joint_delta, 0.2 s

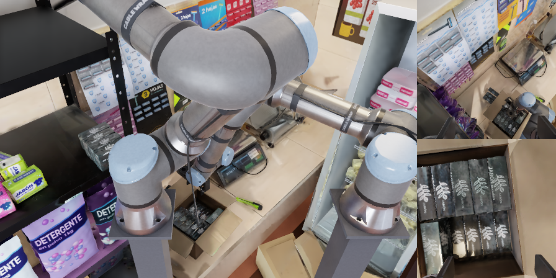R joints -34 -175 -74 -19 95 -79, 462 189 243, -6 8 -100, 71 70 1, 88. L joints -44 -54 -111 -85 70 41, 379 368 1082, 48 -1 -88, 1 -100 2, 87. Camera -580 132 1423, 76 0 -64, -1 -100 0

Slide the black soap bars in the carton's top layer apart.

R519443518526506457500
